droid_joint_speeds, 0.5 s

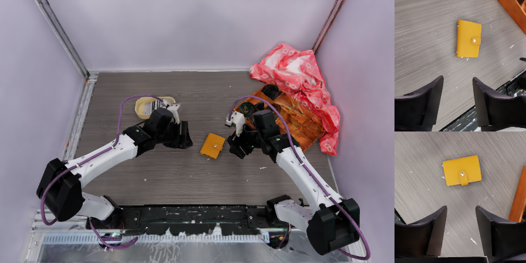R joints 18 63 47 -34 -27 -28, 246 -161 141, 41 60 -69, 83 -56 0, 53. L joints -41 82 57 -20 6 -29, 264 32 137, 46 -54 -70, -35 -84 41, 53. Camera -158 -29 966, 49 1 -87, -1 -100 -2

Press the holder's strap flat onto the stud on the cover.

done
